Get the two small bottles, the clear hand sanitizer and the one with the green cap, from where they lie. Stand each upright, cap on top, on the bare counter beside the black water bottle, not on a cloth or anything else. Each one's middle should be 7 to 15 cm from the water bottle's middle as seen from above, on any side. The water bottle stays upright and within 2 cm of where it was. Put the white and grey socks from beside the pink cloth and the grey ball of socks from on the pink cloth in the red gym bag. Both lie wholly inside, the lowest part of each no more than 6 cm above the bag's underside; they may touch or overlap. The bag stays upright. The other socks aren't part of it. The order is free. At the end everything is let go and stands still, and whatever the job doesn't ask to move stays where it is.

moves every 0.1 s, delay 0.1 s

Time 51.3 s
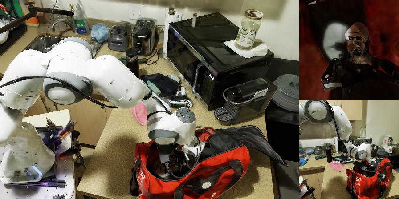C547 R528755387500600500481500598081e439611383

R500454500
R499433500
R496419501501502502500
R494413502501503503500
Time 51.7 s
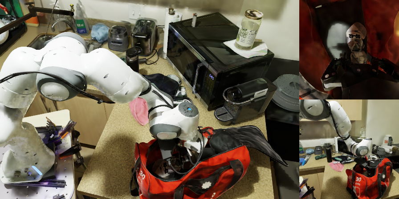C547 R530740386500600499481501598081e434605383

R486422518503507506468
R481434535505511509468
R479463548506512509471
R481487553506511508482
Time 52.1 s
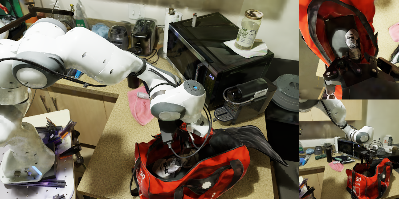C547 R526718392493600502486497599057e425597384

R482505553505510507492
R486511542504508506500
R486513541504509506500
R486514542504509506500
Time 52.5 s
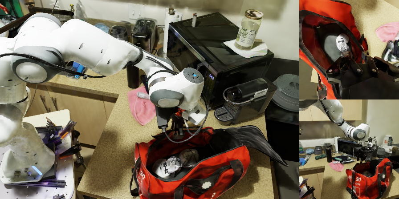C547 R521718405488599505492494599048e423595387

R485516546504510506500
R488514540503509505500
R487514542503509506500
R486514543504510507500
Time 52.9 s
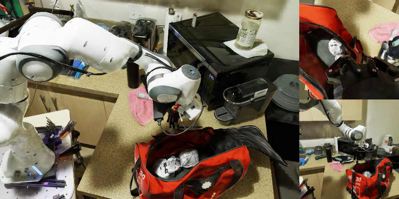C547 R516721416484598508498491600048e424596390

R485515547504510507500
R488514540504509506500
R488514541503509506500
R488514543504510507500
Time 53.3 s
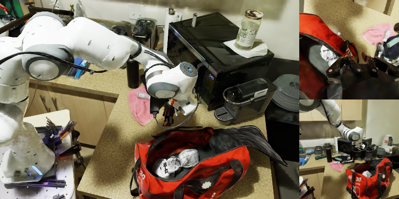C547 R512724427479597512504488599048e425598392

R486515548504510507500
R490513541503509506500
R490514543503508506500
R490514545503509506500
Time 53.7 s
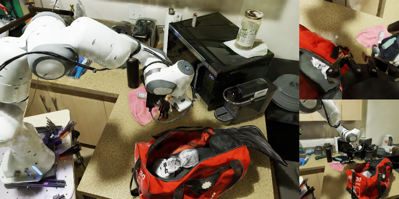C547 R507727437475595516510486599048e427599395

R489515549503510507500
R492513542503509506500
R493514543503508505500
R492515545503508505500
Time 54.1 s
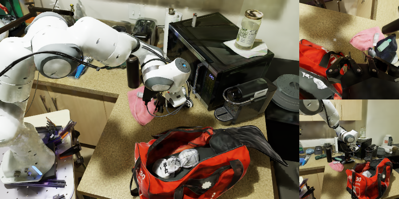C547 R502730448471594519515485598048e428601398

R491516549503509506500
R494514543503509505500
R494515544503509505500
R494516546503509504500
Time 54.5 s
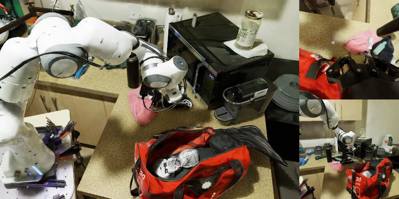C547 R497732459467592522520484597048e430603401

R492517550503509504500
R495516544502508503500
R494517545502508504500
R494517547502509504500
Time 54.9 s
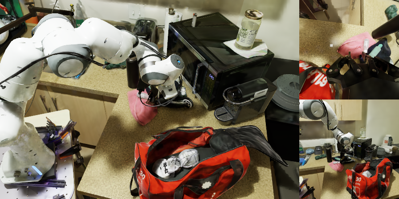C547 R493735470464590525524483596048e431606404

R493518549503509504500
R495517544502509503500
R496516540502508503500
R498515536502508503500
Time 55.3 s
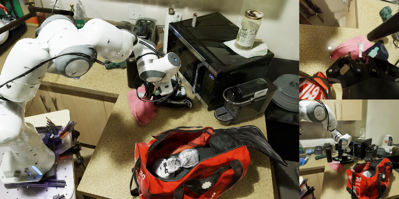C547 R489738481463588528528482594048e433609407

R499513533502508503500
R500513530502508503500
R501512526501507502500
R501511523501506502500
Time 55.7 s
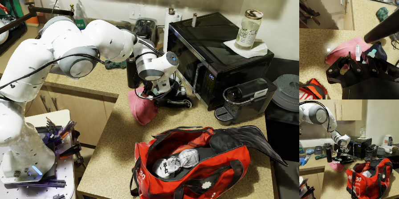C547 R487740487461587530531482593048e434611410

R502510521501506502500
R502510521501506501500
R502510520501506501500
R501510520501506501500
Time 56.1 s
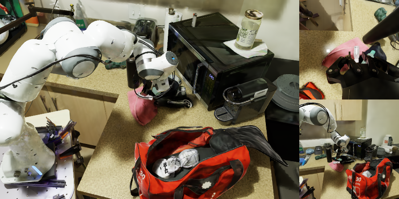C547 R486741490461587531532482593048e434613411

R502509518501506501500
R503508515501506501500
R504508513500506501500
R504507511500505501500
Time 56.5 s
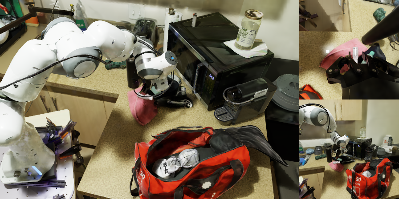C547 R485741492461586531533481593048e434613412

R504507511500505501500
R504507510500505501500
R504507509500504501500
R503506505
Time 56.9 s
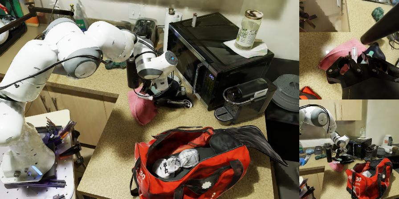C547 R486742494461586533536481591048e435614412

R503504502
R502502499
R502499498
R500498498
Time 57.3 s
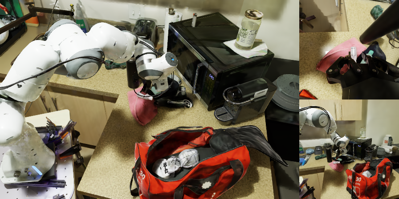C547 R487743495461586533537482591048e436616413

R499498499
R498498499
R498498499
R499498498
R499498498
R499498498
R499498498
R498498499
R498498499
R498498499
R498499498
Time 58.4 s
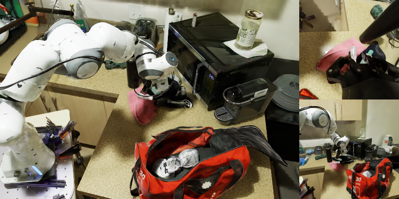C547 R487743495461586533537482591048e435616413

R498499498
R498500498
R497500498
R499514500500500499500
R500525503
R502533505
